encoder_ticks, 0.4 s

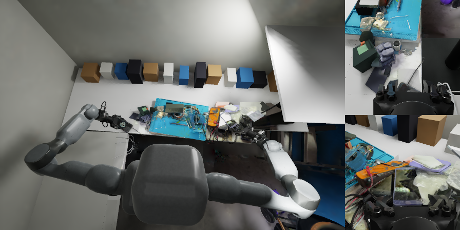R joints 17 -8 -92 82 68 14 -37, 407 -510 116, 63 44 -64, 57 -82 0, 89. L joints -15 -11 72 -89 -28 -7 61, 369 349 120, 0 -55 -84, -100 0 1, 58. Camera 61 -42 1257, 33 2 -94, 5 -100 0
2245,1954,996,2983,2817,2211,1623,89,1883,1928,2870,1037,1726,1972,2737,58

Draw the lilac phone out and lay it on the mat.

2243,1971,985,2973,2825,2214,1629,81,1883,1928,2870,1037,1726,1972,2737,58
